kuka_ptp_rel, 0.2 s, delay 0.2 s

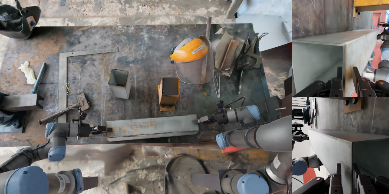R joints -74 -116 -146 17 152 27, 336 -297 97, -5 91 -42, 2 -42 -91, 19. L joints -76 -90 -155 -45 27 21, 300 191 93, 6 -91 -42, 3 -42 91, 19. Camera 81 -9 1226, 34 -1 -94, -2 -100 0

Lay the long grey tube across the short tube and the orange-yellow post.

R: PTP_REL {A1 0.45, A2 -0.76, A3 -0.01, A4 1.56, A5 -0.16, A6 0.87}
R: GRIP(18.5)
L: PTP_REL {A1 0.96, A2 0.52, A3 0.42, A4 -2.42, A5 0.38, A6 1.74}
L: GRIP(16.9)
